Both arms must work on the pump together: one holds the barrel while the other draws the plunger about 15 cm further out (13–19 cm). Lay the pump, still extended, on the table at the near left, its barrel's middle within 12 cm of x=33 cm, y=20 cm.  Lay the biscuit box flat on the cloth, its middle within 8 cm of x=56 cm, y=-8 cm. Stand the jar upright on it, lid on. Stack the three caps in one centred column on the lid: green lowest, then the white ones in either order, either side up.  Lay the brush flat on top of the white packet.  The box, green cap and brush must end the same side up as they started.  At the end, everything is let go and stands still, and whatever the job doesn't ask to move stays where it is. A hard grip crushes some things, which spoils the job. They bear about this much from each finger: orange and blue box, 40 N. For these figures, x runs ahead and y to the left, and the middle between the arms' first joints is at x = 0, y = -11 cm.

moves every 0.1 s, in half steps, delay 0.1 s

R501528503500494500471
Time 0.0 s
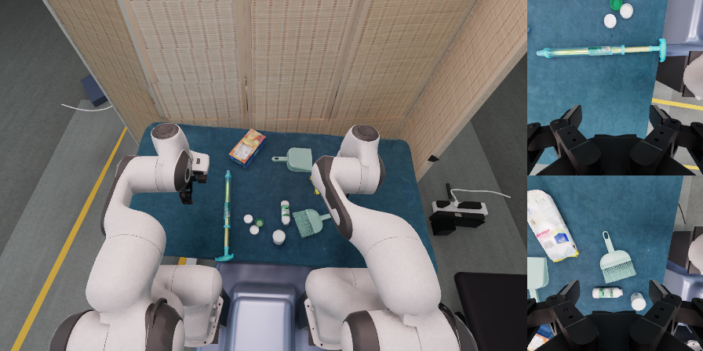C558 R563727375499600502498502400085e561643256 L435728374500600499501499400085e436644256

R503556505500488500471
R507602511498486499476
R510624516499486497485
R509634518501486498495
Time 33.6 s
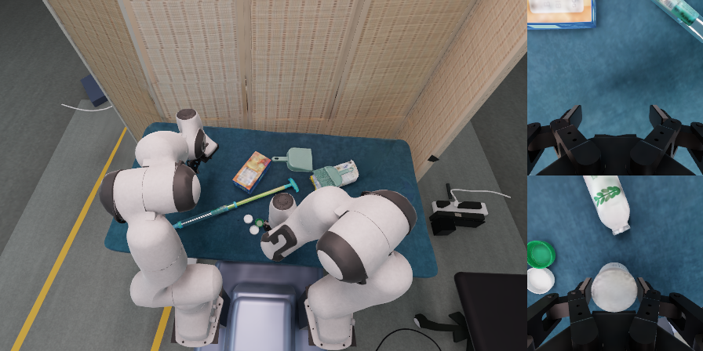C558 R514791356500600499593500462054e551637302 L431772431500600500447500415085e434645332

R489440522
R478446562
R468458591
R464476610
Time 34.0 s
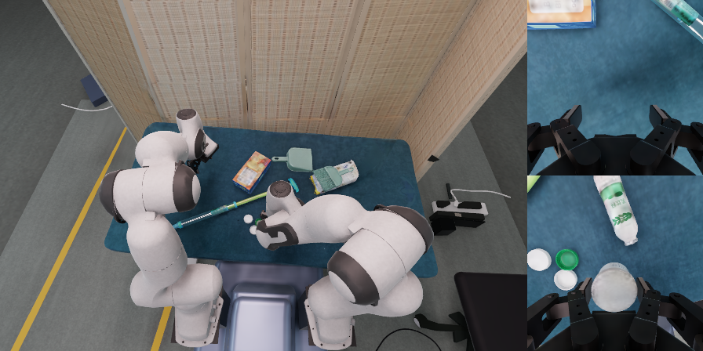C558 R511780364500600500593500462054e554636295 L431772431500600500447500415085e434645332

R464486608
R461490605
R461490607
R462492610
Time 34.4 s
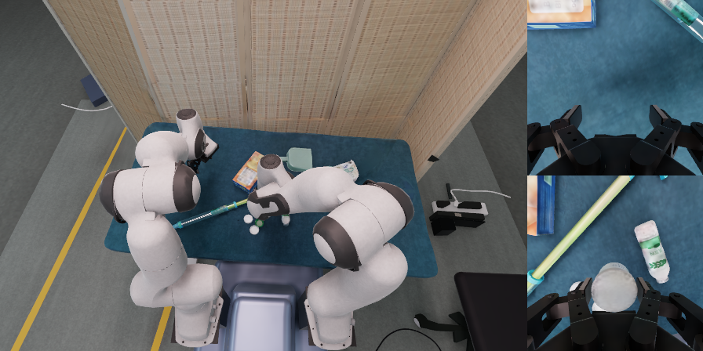C558 R502777387499600500593500462054e550639311 L431772431500600500447500415085e434645332

R464490610
R464490610
R462490610
R462492610
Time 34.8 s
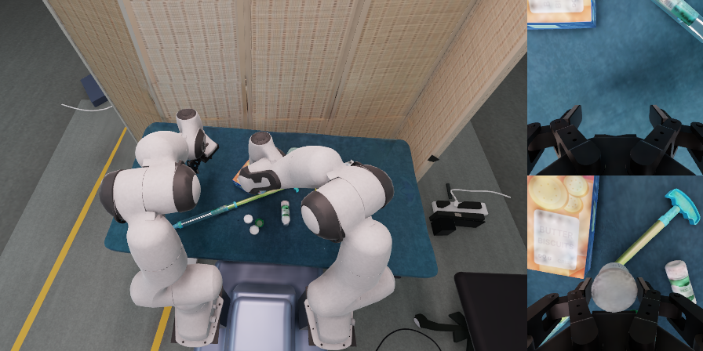C558 R494775410499600500593500462054e546646328 L431772431500600500447500415085e434645332

R462490610
R469490589
R475492570
R485494546
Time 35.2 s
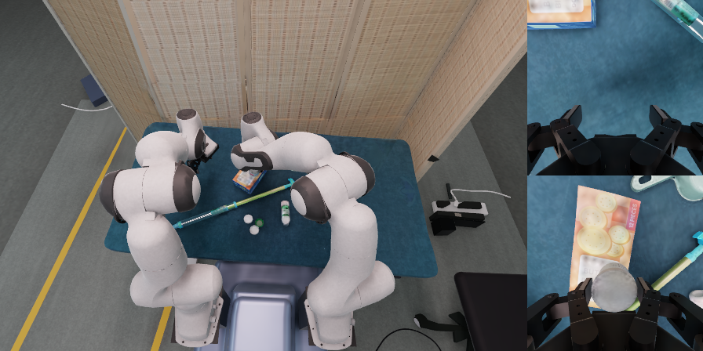C558 R487774430499600499593500462054e542655341 L431772431500600500447500415085e434645332

R489496539
R496496518
R500498506
R503496499
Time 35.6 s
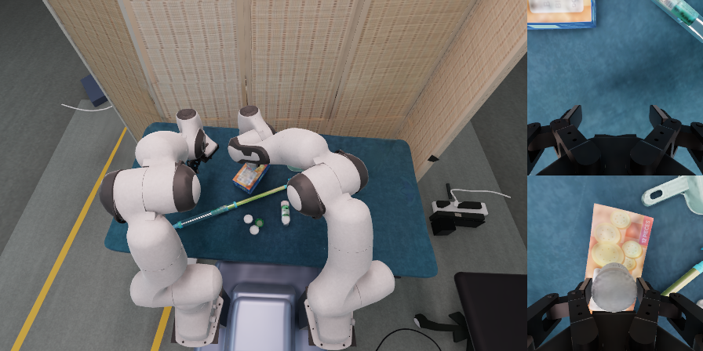C558 R485774436499600499593500462054e540659345 L431772431500600500447500415085e434645332

R503496499
R503496499
R503496499
hold
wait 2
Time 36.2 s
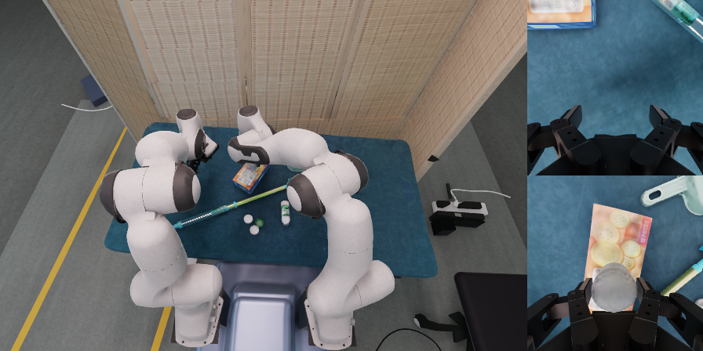C558 R485773436500600499593499462054e540659345 L431772431500600500447500415085e434645332

hold
R499508502
R497518503
R496524505
R496524507
R496518505
R496518505
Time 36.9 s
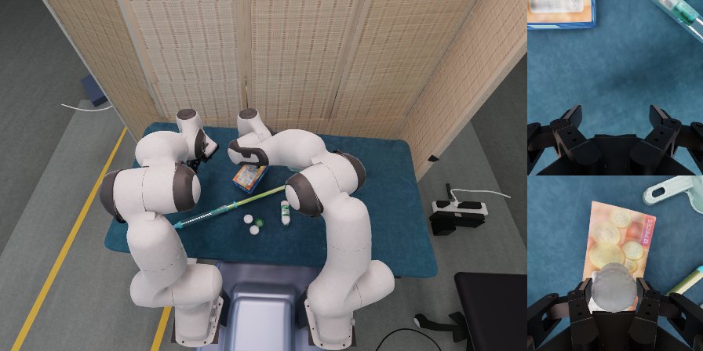C558 R485778437500600499593499462054e539661346 L431772431500600500447500415085e434645332

R497514503
R499512504
R499504504
R499504504
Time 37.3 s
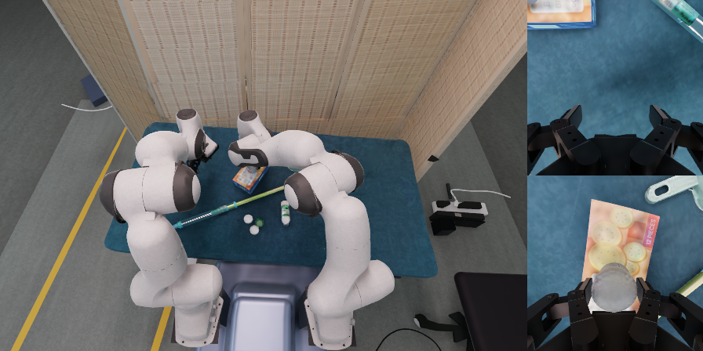C558 R484780437500600499593499462054e539662347 L431772431500600500447500415085e434645332

R499502504500500500518
R497502501500500500518
R497502501500500500518
R499502502500500500511
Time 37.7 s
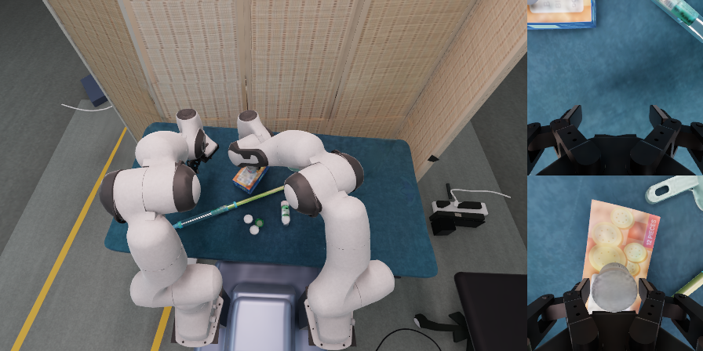C558 R484780437500600499593499462065e538662347 L431772431500600500447500415085e434645332

hold
hold
hold
hold
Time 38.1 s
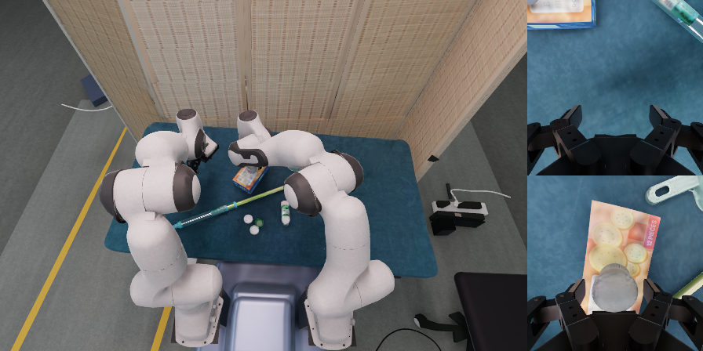C558 R484781437501600499593499462072e538662347 L431772431500600500447500415085e434645332

R498480499
R498460499
R503430484500510500500
R506418468499520502500
R514454420499524502492
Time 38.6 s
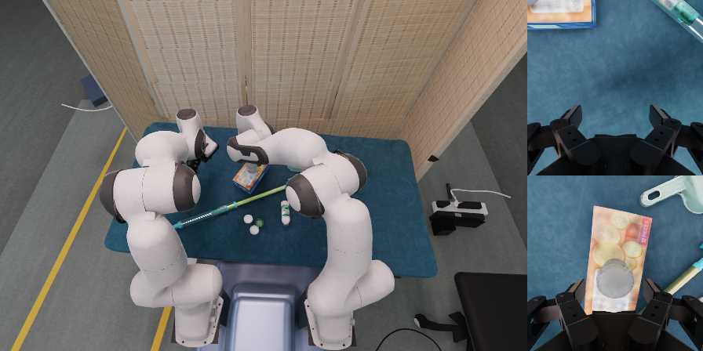C558 R484771436501600500590499457072e540658343 L431772431500600500447500415085e434645332

R518496382500526500492
R521540366500526500495
R519546378502526501500
R520550387501528503500
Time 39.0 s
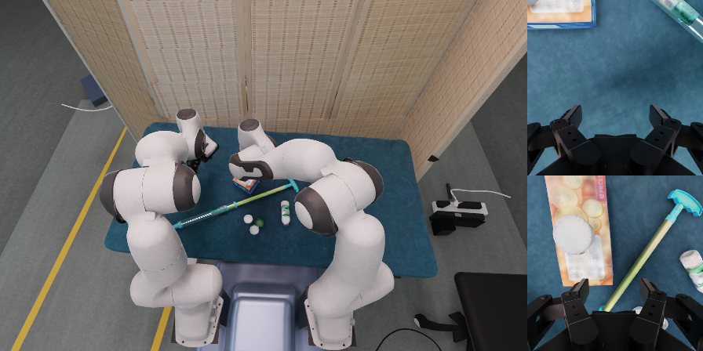C558 R488771413501600499581498441063e543647329 L431772431500600500447500415085e434645332

R519552384501528503500
R518552380502528501500
R520552382502528501500
R515540408502526501500
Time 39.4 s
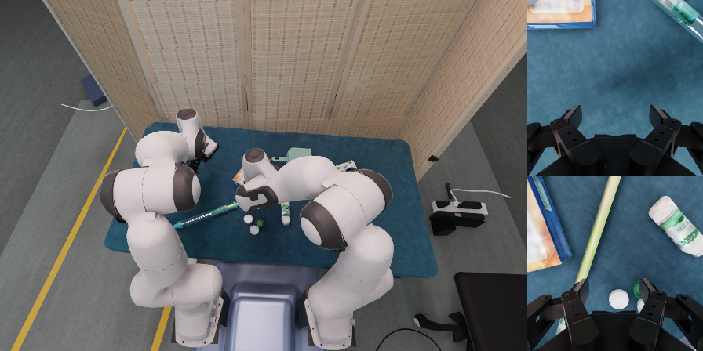C558 R492782389501600499567499425063e544642320 L431772431500600500447500415085e434645332

R512530432502526501500
R507516460502528501500
R505514466502528501500
R506506483500516500500
